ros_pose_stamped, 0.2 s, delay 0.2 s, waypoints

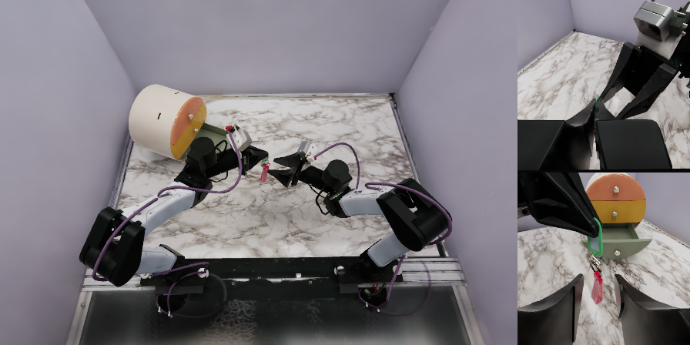R 290 -14 192, 44 89 10, 90 -44 2, 42. L 295 24 252, 41 -91 -1, -91 -41 1, 2. Camera -173 44 954, 50 -1 -87, -2 -100 0
right_pose: {position: {x: 0.2903, y: -0.0139, z: 0.1919}, orientation: {x: -0.565, y: -0.362, z: -0.633, w: 0.386}}
right_gripper: {position: 0.0418}
left_pose: {position: {x: 0.2953, y: 0.0238, z: 0.2522}, orientation: {x: 0.600, y: -0.383, z: 0.589, w: 0.382}}
left_gripper: {position: 0.0024}

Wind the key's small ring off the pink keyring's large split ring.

right_pose: {position: {x: 0.2928, y: -0.0107, z: 0.1904}, orientation: {x: -0.620, y: -0.251, z: -0.533, w: 0.517}}
right_gripper: {position: 0.0430}
left_pose: {position: {x: 0.2943, y: 0.0236, z: 0.2505}, orientation: {x: 0.601, y: -0.382, z: 0.589, w: 0.381}}
left_gripper: {position: 0.0000}
